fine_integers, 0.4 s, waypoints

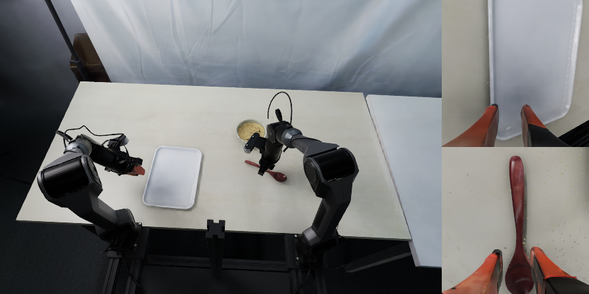R 288 -171 56, -1 0 -100, 89 -45 -1, 30. L 207 295 92, 10 -51 -86, -4 -86 51, 19. Camera -195 -21 931, 53 3 -85, 7 -100 1
28826,-17090,5572,-26654,-16480,84,2961,20723,29516,9183,26048,-194,1410,1892

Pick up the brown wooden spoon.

29120,-17202,2001,-26544,-16596,-196,2988,20714,29502,9177,26048,-212,1406,1937
